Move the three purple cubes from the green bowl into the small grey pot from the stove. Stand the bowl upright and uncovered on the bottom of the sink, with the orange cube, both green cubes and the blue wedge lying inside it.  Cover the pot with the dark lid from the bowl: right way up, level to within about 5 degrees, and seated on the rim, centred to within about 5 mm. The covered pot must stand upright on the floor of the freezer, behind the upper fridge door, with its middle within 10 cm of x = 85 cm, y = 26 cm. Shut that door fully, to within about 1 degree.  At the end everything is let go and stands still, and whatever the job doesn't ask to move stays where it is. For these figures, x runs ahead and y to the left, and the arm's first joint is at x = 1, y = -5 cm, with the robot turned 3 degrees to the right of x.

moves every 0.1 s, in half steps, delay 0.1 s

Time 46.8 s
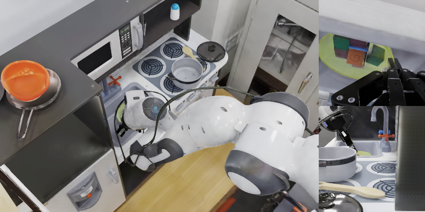C556 R464762411464586537446513417003e554641328

R495504510498504502520
R497504510498504502518
R498502508498504500508
R502486502
R508470494
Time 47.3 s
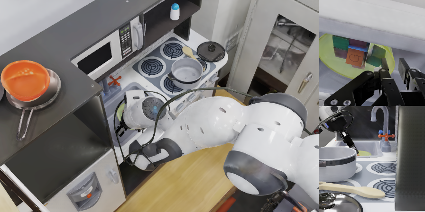C556 R464763412464586537444512418023e553642328

R513454489
R517440483
R525438485498500500500
R533442486496502500500
R544452501496504508514
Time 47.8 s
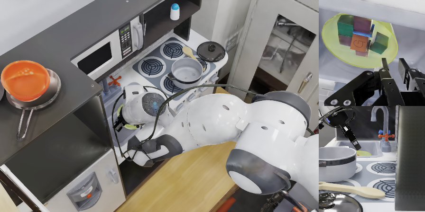C556 R462756414462584539443512418023e555640329

R551462515493506514514
R547472515495504514511
R543476517497502514517
R536476508497500512515
R526476499497500510513
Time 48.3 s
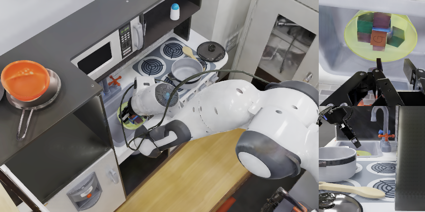C556 R469752422457582539437504422049e561637335

R522476495500498508500
R518476493500496508500
R519478491502496506500
R521480491502496506500
R520482493502496506500
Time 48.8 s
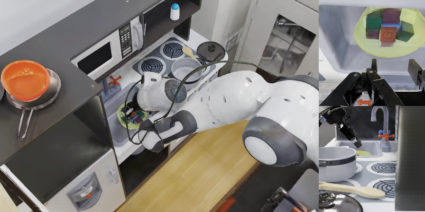C556 R470751425454579539435499424052e564637339

R519484489502496504500
R515486485502494502500
R511488481502492500500
R507488476502492498500
R507490476502492498500
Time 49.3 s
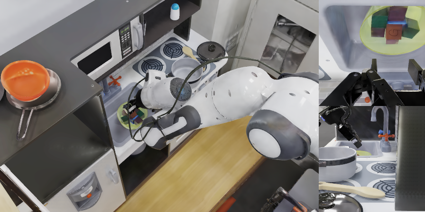C556 R472750427452578540433497426052e567637342

R507490478502492498500
R509490478502492498500
R511490485502494496500
R513492491
R508496494
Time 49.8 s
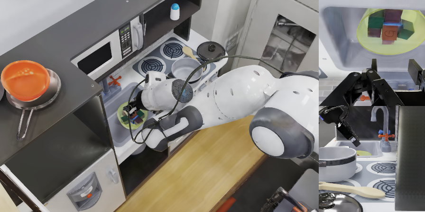C556 R472749425451578539436498423052e568635342

R504500498
R502502502
R500504504
R500504506
R500504506
R498504506
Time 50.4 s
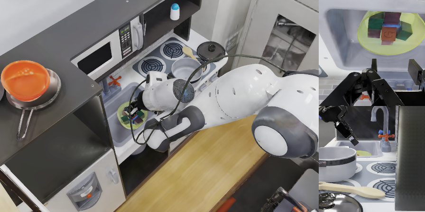C556 R473748424451578539437499423052e569634341

R496504504
R496502502
R494502502
R494502502
R481514511498504502483
R471524520498504504483
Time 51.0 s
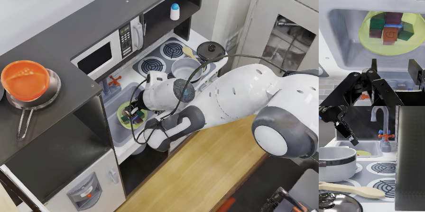C556 R473748424451578539436499423051e568634341

R460534528496506504486
R458540532496508504500
R462536528496508504500
R467534522498506504500
R473532516498506504500
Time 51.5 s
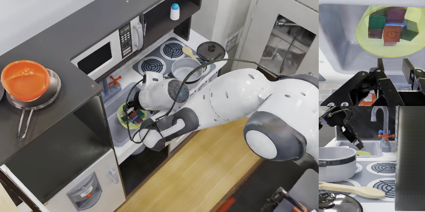C556 R469753427451578539435498424035e566640342

R479528515496506504500
R485522513496506502500
R487522511496504502500
R489522509
R490524505
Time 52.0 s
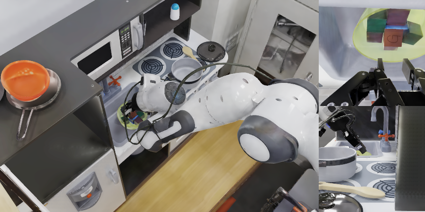C556 R467757428451578540435498424035e564644343

R492524506
R492518506
R492512506
R492506506
R492504506
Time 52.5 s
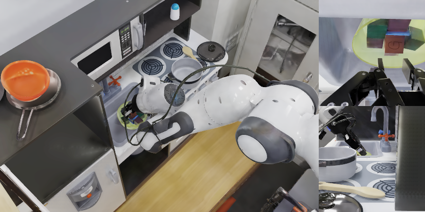C556 R467759429451578539435497424035e563646344

R492504506
R492504504
R492506504
R494506502
R496504500
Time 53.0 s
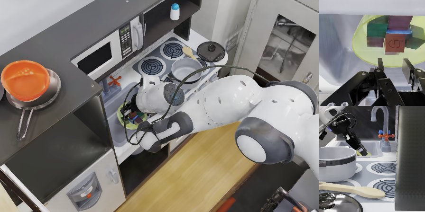C556 R467759429451578539434497425035e563647344

hold
hold
R498498496
hold
hold
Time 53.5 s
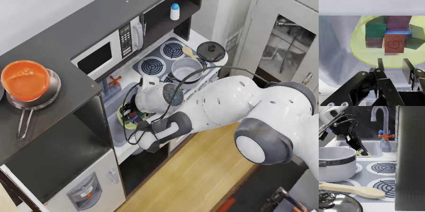C556 R466760429451578539434496425035e563648344

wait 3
R502504500
R502508500
R502514500
R502518500
R502520500
R500518502
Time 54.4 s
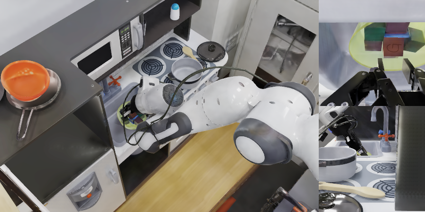C556 R466761429451578539434496425035e563648344

R498516504
R498514506
R496510506
R496506508
R496504508
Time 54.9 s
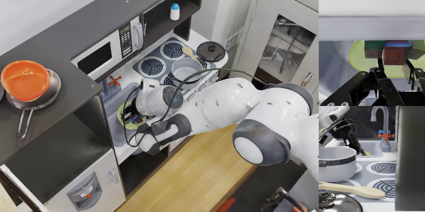C556 R467764428452579538433495426035e562650344

R496502506
R498502506
R498502506
R498502504
R498500504
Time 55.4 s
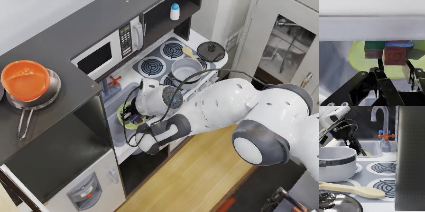C556 R466764429452579538433495426035e562651345

hold
hold
hold
hold
hold
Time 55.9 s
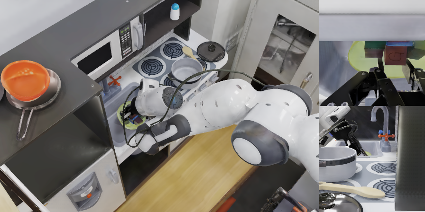C556 R466764429451578539434496425035e562651345

hold
R502500500500500500465
R502500500500500500465
R502500498500500500468
R502500498500500500476
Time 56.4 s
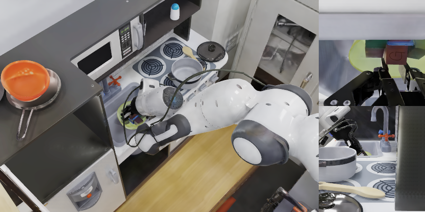C556 R466764429451578539434496425024e562651345

R502500498500500500476
R502500498500500500476
R506484494502500500490
R509470490502500502490
R514454493504502502490
R520440493504502502490
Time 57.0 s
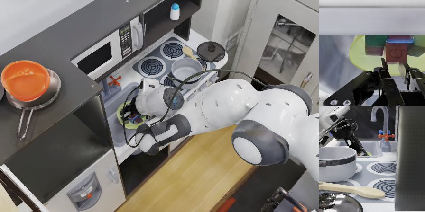C556 R466762430450576541433496426024e563650345

R536410502502506502490
R551388511502510502490
R563374518500514502490
R571372518498516502490
R587380523496518500490
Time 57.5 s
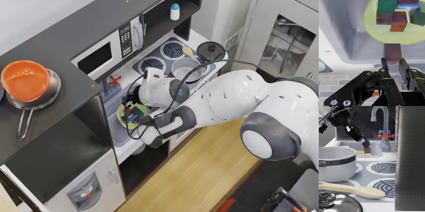C556 R469747435448572546431497427024e566642344

R599390526494520498490
R607418528492520496490
R609442528488518495490
R601460524488516495490
R599478526486514495490
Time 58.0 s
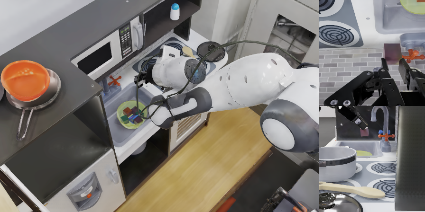C556 R482730445452570552425498433024e573629342

R597488524486514495490
R595492525486512495490
R570494510488508495490
R567494512488506495490
R569496514488504495490
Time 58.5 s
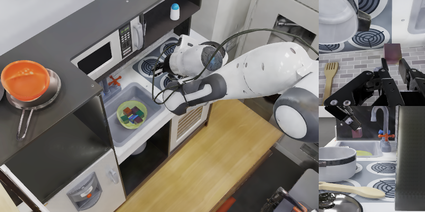C556 R498728454457572554420497440024e580626345

R577496518488504495490
R569494516490504495490
R565494514490504493490
R554494505490502493490
R544494501490502495490
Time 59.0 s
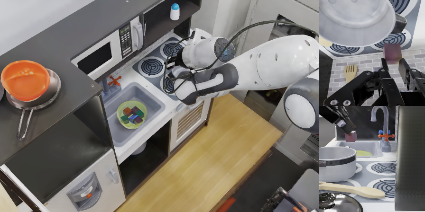C556 R510728461460574554418496443024e586625348

R538494500490500495490
R534494498492500496490
R530494496492500496490
R526494496492500496490
R524494493492500496490
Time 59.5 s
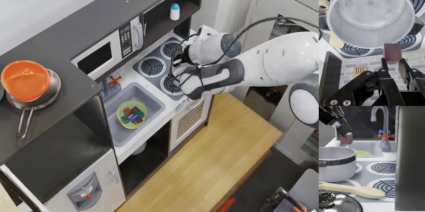C556 R516729464461575553417496444024e589625349

R522492495492500496490
R522492495492500496490
R518492493492500496490
R514492493492500496490
R511492491494498498490
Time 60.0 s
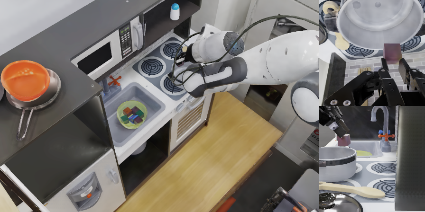C556 R518729465462576553416496445024e590625349

R509492490494498498490
R509492490494498498490
R509492490494500496490
R507492490494500498490
R505494490
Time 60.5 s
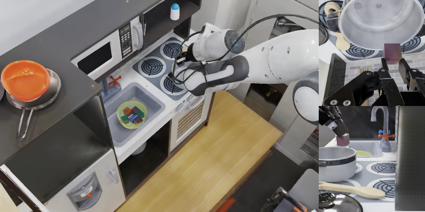C556 R519728465462577552417496445024e591624349

R506496492
R506502494
R506504496
R504504498
hold
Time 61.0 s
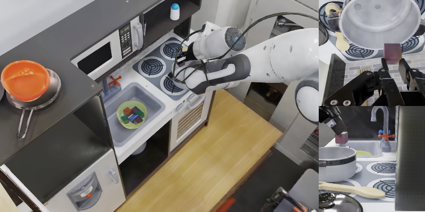C556 R519728464462578550417496444024e591623348

hold
hold
hold
hold
hold
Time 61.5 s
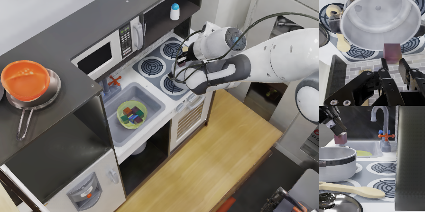C556 R520728463463578550417495445024e591624349

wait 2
R498522500
R498542502
R498564504
R495580510
R495584516
R493580520506500502490
R489566523506500502490
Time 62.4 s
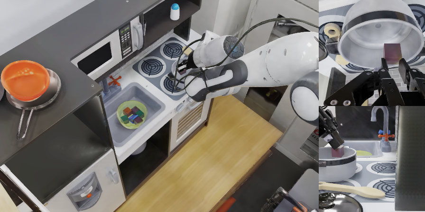C556 R521738461464580549417496445024e590627351

R486552527508500504490
R486532529508500504490
R486518529508500504490
R486508527506500504514
R487504525506498504510
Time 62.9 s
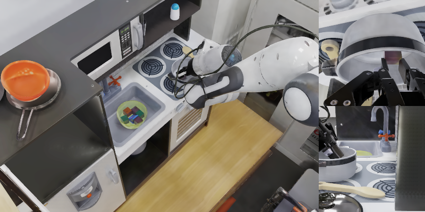C556 R521745461464579549416496445024e589631353

R487504523506498504510
R487506521506498502500
R489508519
R493508514
R498482506
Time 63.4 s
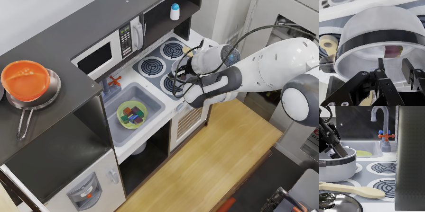C556 R520745464463578551416496445033e589633354

R502456498
R502424496
R504400492
R499402482
R496414470494498496500
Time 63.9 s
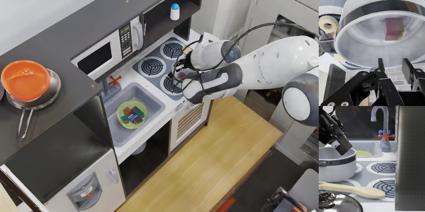C556 R518737467462575554417497445033e589632353

R483442449492496492500
R472466432493494490500
R461488418495494488500
R455500409495494486500
R457504409497496486500
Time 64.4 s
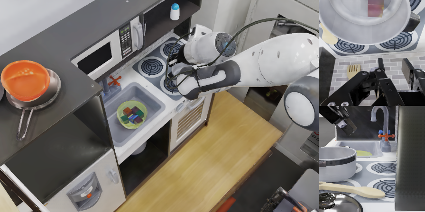C556 R510729462461575553420500440033e586626348

R457504411497496486500
R459500415499496486500
R461498418501496488500
R461504420501496488500
R460510422501496488500
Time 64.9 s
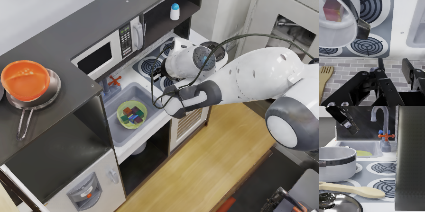C556 R495732449462577551425507434033e574626340

R460516426501496488500
R479512447501500490500
R481524453500500492510
R480534457500500492510
R478540457502500492508
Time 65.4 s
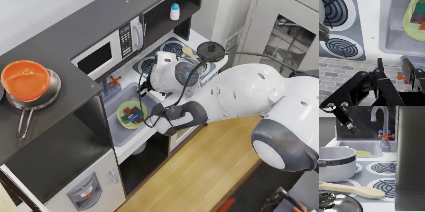C556 R485736437464579550430513430040e566628333

R482530467502502494500
R482526473502502494508
R483518483502502496508
R485514489504504498506
R488510493
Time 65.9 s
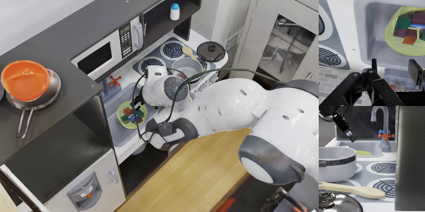C556 R479745430466580549434517427052e559632329

R490508495504504498500
R492504496
R494500498
R496498500
R496498500
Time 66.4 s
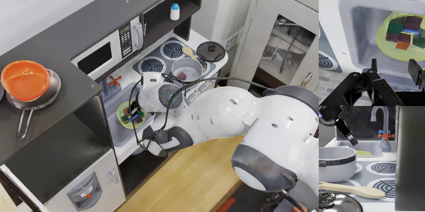C556 R477749428466580550435518426052e556635327

R498498500502506500500
R500494502
R502490502502506502500
R504486504500506502500
R506484506500508502500
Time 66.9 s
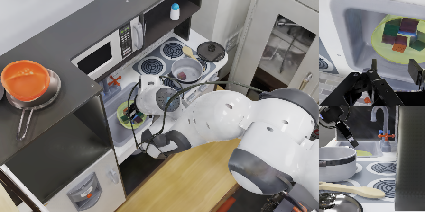C556 R476751427466580550436519426052e555637327

R508484506500508502500
R508484506500508502500
R508488502
R504490498
R504494496
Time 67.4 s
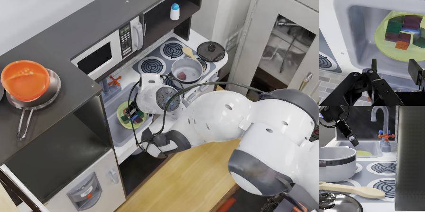C556 R476749428467579551434519428052e555637326

R504496494
R506498494
R506500494
R506500494
R506500494
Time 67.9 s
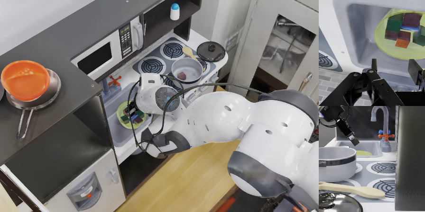C556 R476749428467579552433519428052e555637325

R506500494
R504500494
R504498496
R502498496
hold
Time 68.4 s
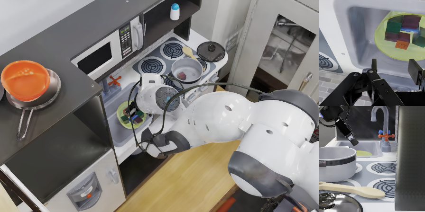C556 R476749428467579551432518429052e555636325

hold
hold
hold
hold
R496518508500498500481
R493532512500500500480
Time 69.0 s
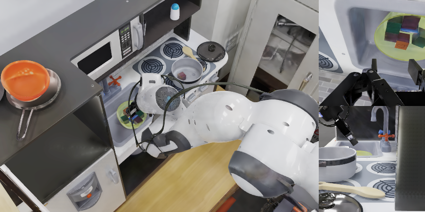C556 R477749427468580551433519428050e555636325

R491538514500500500483
R489544515502500502494
R485546517
R481542521
R477534523
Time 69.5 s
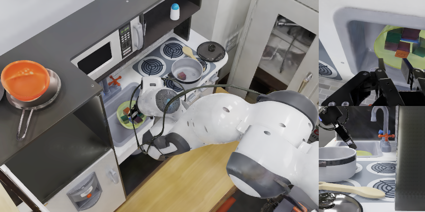C556 R478753427470581550433519428032e554638326

R477530523504500506500
R477528523504502506500
R479530521504502506500
R479530521504500506500
R479526521504500506500
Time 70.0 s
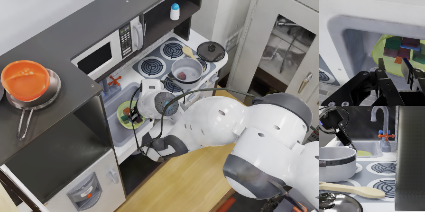C556 R478757427470581550433520428032e553640326

R479520521504500508500
R479514521504500508500
R479512521504500508500
R479510521504500508500
R479510519504500508500
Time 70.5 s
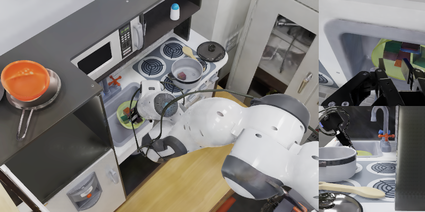C556 R478759427470581550433520428032e552642327

R483510517504500508500
R487508513504500506500
R492506508
R494500502
R496496498
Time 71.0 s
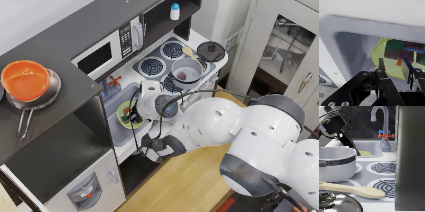C556 R476761430467579552433519428032e552645329

R498494496
R502496496
R504498496
R504498496
R504498496
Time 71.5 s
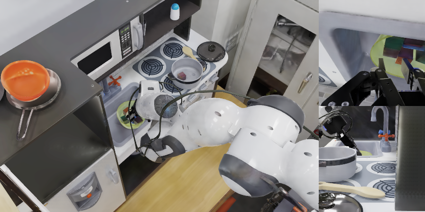C556 R475760430467579552433519429032e552646329

R504498496
R504498496
R504498496
R506502496
R506506496
R508512498
R510516499
R510518501
R508520502
R506520502
R506522504498500502500
R504518506496500504500
